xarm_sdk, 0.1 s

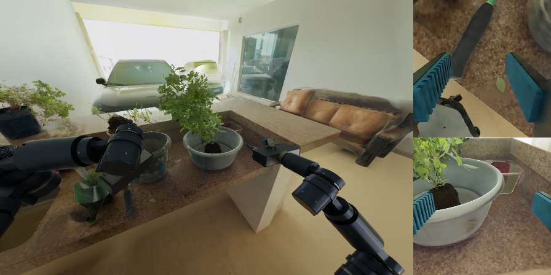R 669 -241 237, 92 28 -26, 29 -96 1, 80. L 510 308 150, 23 37 -90, 89 -46 4, 43. Base. Camera 144 0 589, 86 -1 -51, -1 -100 0
right.set_servo_cartesian([669.0, -241.5, 236.6, 178.2, -75.2, 18.7])
right.set_gripper_position(743)
left.set_servo_cartesian([510.1, 308.0, 149.6, 177.5, -25.8, 63.5])
left.set_gripper_position(394)
base.move(0.0, 0.0, 0.0)

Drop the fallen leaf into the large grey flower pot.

right.set_servo_cartesian([669.0, -241.4, 236.7, 178.4, -75.2, 18.6])
left.set_servo_cartesian([528.7, 274.5, 112.3, 178.4, -19.7, 70.6])
left.set_gripper_position(391)
